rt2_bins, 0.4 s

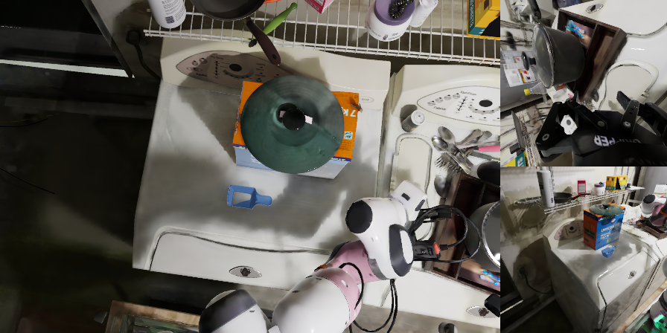R 483 -535 132, 21 -68 -70, -17 68 -71, 88. Camera 256 -96 1401, 21 4 -98, 17 -98 0

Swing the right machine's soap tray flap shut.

0 128 128 128 128 128 128 0
